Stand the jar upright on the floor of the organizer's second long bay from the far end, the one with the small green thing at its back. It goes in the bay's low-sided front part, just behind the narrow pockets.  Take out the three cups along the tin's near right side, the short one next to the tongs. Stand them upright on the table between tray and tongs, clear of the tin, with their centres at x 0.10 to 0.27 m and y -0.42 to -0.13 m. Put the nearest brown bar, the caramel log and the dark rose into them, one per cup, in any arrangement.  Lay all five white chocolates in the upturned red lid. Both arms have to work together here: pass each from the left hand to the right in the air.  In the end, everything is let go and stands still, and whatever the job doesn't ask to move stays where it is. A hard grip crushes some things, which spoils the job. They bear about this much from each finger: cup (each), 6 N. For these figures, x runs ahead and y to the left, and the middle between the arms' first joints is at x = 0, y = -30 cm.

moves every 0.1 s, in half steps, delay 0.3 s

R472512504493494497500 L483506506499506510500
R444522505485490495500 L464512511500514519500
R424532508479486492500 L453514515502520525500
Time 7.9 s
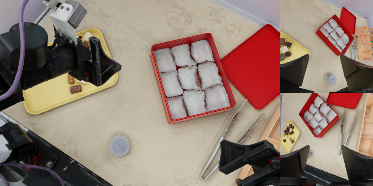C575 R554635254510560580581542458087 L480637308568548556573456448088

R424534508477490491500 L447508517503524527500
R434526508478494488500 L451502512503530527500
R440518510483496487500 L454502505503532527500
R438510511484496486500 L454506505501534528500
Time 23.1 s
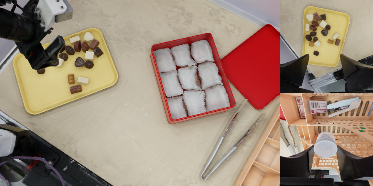C575 R622658256515596523582501443057 L442649320542588524552499415088

R512534511510500489490
R508536509510500489490
R508522509510500489490
R508516509511500491490
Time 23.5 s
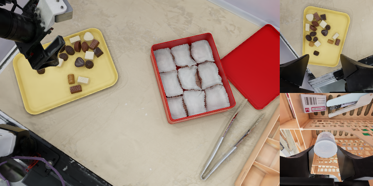C575 R621669255513597521582502442057 L442649320542588524552499415088

R509506511511500491490
R508504509509500492490
R506504506507500493490
R505504504506500494490
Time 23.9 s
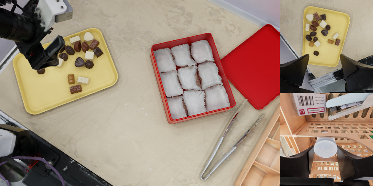C575 R622676255513597522582501442057 L442649320542588524552499415088

R502508503506500494490
R501506502504500495490
R501508502504500495490
R501506502504500495490
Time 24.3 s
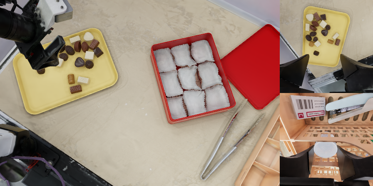C575 R622678256515596523582501442057 L442649320542588524552499415088

R501506502
hold
hold
R500496500
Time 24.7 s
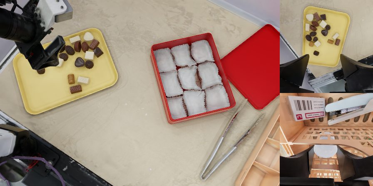C575 R622680256515596524582501442057 L442649320542588524552499415088

hold
R497496499
R497496499
R497496499
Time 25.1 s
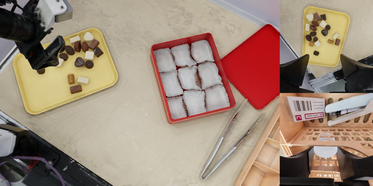C575 R623680256516596524582501442057 L442649320542588524552499415088

R497496499
R500496500
hold
R500496500
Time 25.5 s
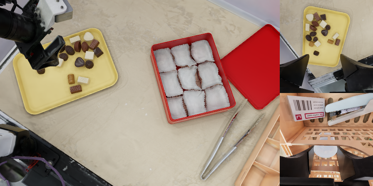C575 R623680256517595525582501442057 L442649320542588524552499415088

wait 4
R500498500500500500514
R500498500500500500513
R500498500500500500511
hold
hold
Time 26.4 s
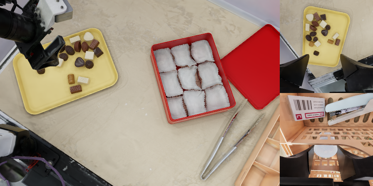C575 R623680256517595525582501442063 L442649320542588524552499415088

hold
R500472500
R500440500
R500410500
R499398498
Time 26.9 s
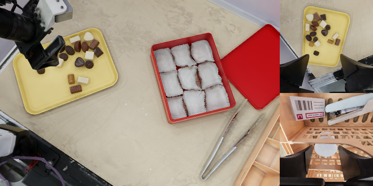C575 R623679256517595525582501442069 L442649320542588524552499415088

R490398492
R487402487494500506500
R469420489493496507460
R451444493491492508460
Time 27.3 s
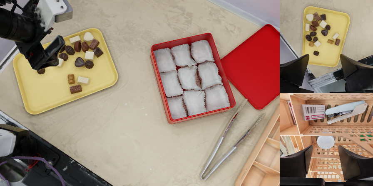C575 R624666258519594527582500442069 L442649320542588524552499415088

R425490505488484510460
R408508520489476509486
R406506535493472504490
R406510535497472502500
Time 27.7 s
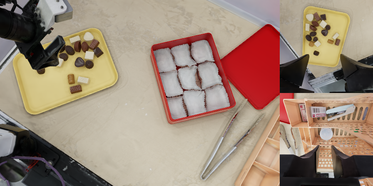C575 R623652258520594529582500443028 L442649320542588524552499415088

R411514535498474501500
R413520534498474501500
R418518542502472499500
R419516548503472498500
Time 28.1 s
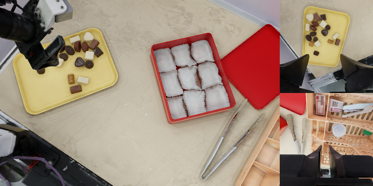C575 R608651262513595528589501455016 L442649320542588524552499415088

R421516547503472498500
R418516547503474498500
R417518545502474499500
R417518545503474501500
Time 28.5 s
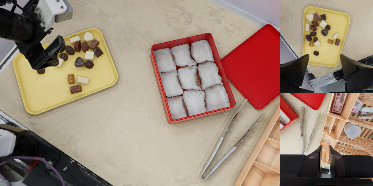C575 R594653267509596528595501468016 L442649320542588524552499415088

R417518545503474501500
R417520545502474499500
R416522543502474499500
R415524544500474500500
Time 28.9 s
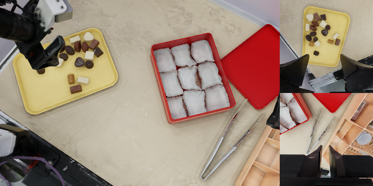C575 R581654273505595530598501482016 L442649320542588524552499415088

R415528544500474500500
R418530547500474500500
R417534552500474500500
R418536557500472500500
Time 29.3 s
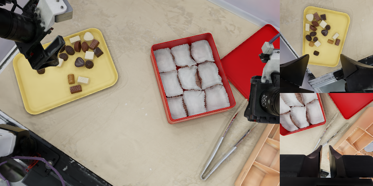C575 R567654279501595532600501496016 L442649320542588524552499415088

R418534557500472500500
R442530543500480500500
R452538537500484500500
R461544532498486501500
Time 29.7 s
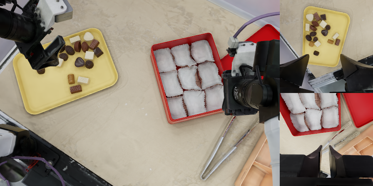C575 R554656284496595532599501510016 L442649320542588524552499415088

R459550536498486501500
R465548531498488501500
R472550527498492501500
R485546521
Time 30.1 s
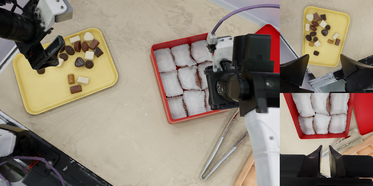C575 R547657287494595532598500518016 L442649320542588524552499415088

R491550520
R491556513
R492556510
R491556508
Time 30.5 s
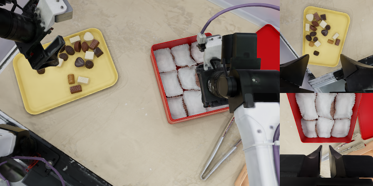C575 R544660290493594532598500521016 L442649320542588524552499415088

R491556508
R491554508
R491546508
R491540508
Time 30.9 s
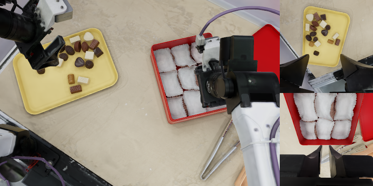C575 R544663290493594532598500521016 L442649320542588524552499415088

R491538508
R492538505
R490538504494498502500
R490538504494496502500
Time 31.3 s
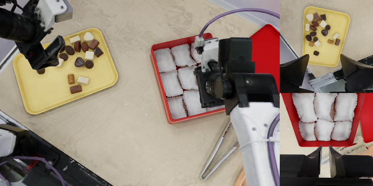C575 R544665291493594533598500521016 L442649320542588524552499415088

R491536501494498502500
R493526500
R496512500
hold
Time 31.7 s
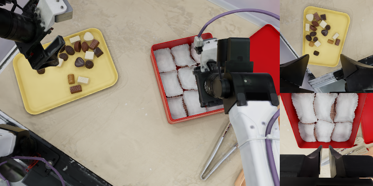C575 R544667291493594532598500522016 L442649320542588524552499415088

R499494503
R500496500
R500496500
R502496499
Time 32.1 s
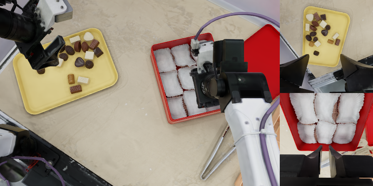C575 R543670291492595530597501522016 L442649320542588524552499415088

R502496499
R500496500
R500496500
R500496500
R500496500
R500496500
R500496500
R500496500
R500496500
R500496500
hold
R502518499
R501540497
R501560497
R501570497
R500558507
R501554513507498500500
R500552514507498500500
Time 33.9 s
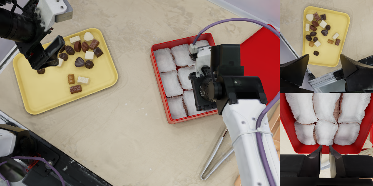C575 R543676289492596528597501522016 L442649320542588524552499415088

R499556510
R500546507
R502536506
R506526506
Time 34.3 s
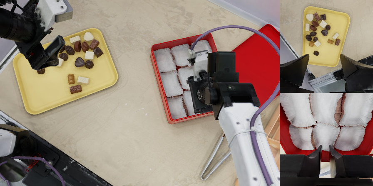C575 R543682290492595530597501522016 L442649320542588524552499415088

R514524503
R520524502
R525524503
R528522503
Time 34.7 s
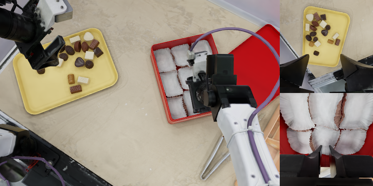C575 R543684291492594532597500522016 L442649320542588524552499415088

R535520506
R528514506
R519512507
R511510507
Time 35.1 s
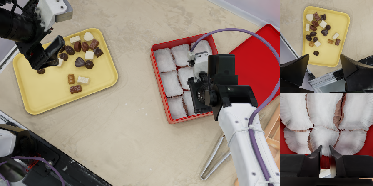C575 R544686291492595531597501524016 L442649320542588524552499415088

R509510506
R504488507
R500468504
R494452502
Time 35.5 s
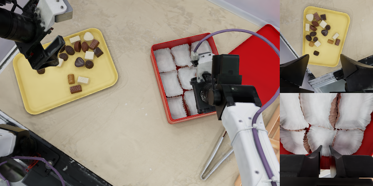C575 R546686291492595531597501523016 L442649320542588524552499415088

R486448492496498500500
R468464483492494498500
R453476478492490498500
R455488477492490498500
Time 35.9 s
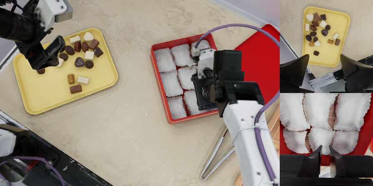C575 R546682293492594533597500524016 L442649320542588524552499415088

R458492479492492498500
R470492483493494497500
R474492488495494496500
R476494489495496496500
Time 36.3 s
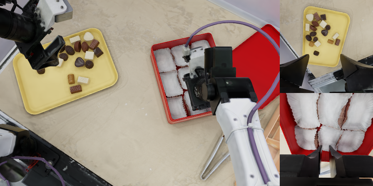C575 R540680291490595529596501529016 L442649320542588524552499415088

R480496491497496495500
R487502491
R493508493
R496512493498500497500
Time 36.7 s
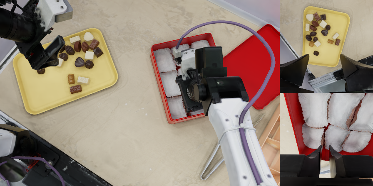C575 R535679290489596527594502533016 L442649320542588524552499415088

R493518493
R496518493
R497518492
R500516493
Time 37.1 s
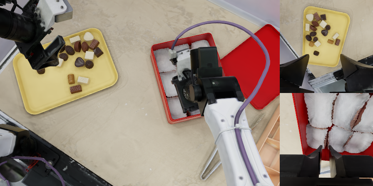C575 R533679290488596527594502534016 L442649320542588524552499415088

R502514492
R502514492495502496500
R502514492495502496500
R501512494
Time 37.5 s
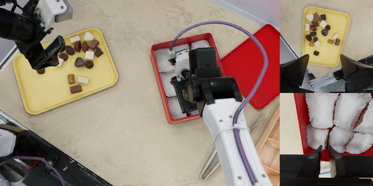C575 R533680290488596527594502535016 L442649320542588524552499415088

R501512494
R503512493
R504510495
R502506496
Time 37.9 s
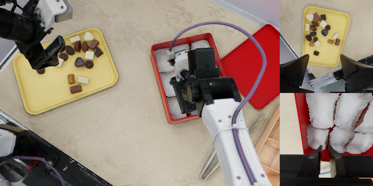C575 R532680289489596526594502535016 L442649320542588524552499415088

hold
hold
hold
hold
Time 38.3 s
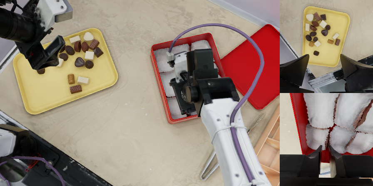C575 R533682289490596525594501534016 L442649320542588524552499415088

R500500500
R500504500
R500508500
R500512500
R500514500
R499514503
R500514504503502501500
R500514504
R500514504
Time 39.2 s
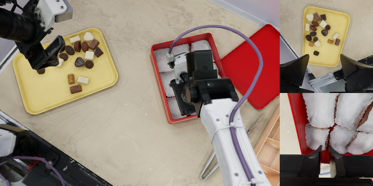C575 R533683288490597524594501534016 L442649320542588524552499415088

R502512506
R500512507
R502514506
R500512504
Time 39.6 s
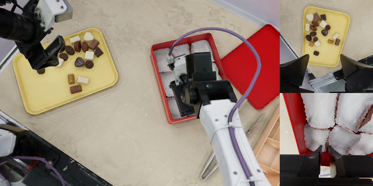C575 R533685288490597524594502533016 L442649320542588524552499415088

R500508504
R502504506
R502504506
R500502504
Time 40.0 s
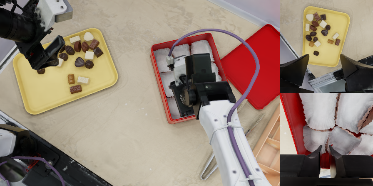C575 R533686288490597524594501533016 L442649320542588524552499415088

R500504504
R500502504
hold
hold
